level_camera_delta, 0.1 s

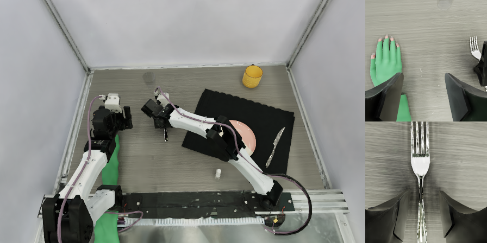R -108 927 536, -5 78 62, 99 -3 12, 39. L -280 788 493, 4 39 92, 100 0 -4, 60. Camera 945, -2 86 50, 100 3 0

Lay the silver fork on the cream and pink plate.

R496500499502500502501 L500500500500500500501
